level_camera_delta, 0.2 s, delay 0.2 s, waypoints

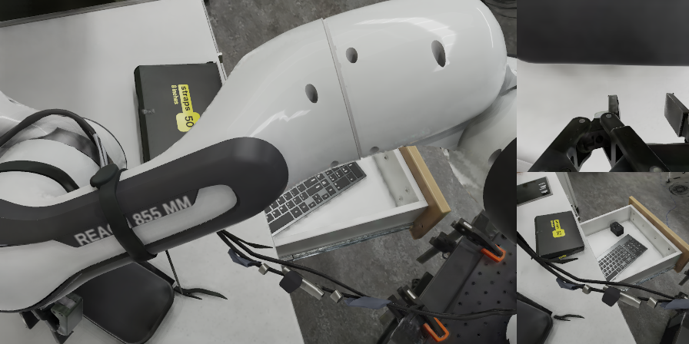R -283 563 77, -7 92 -39, 92 -9 -38, 44. Camera 632, 0 87 49, 100 0 0

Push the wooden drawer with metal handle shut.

R509487502500499497501
